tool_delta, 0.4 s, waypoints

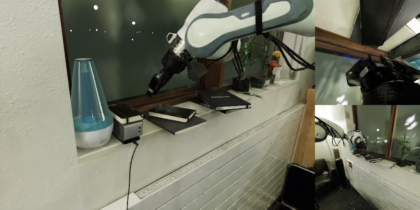R -18 192 722, -53 82 23, -40 0 -92, 40. Camera 278, 0 31 95, 100 0 0

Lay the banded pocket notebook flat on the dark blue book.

R517498558506499508499
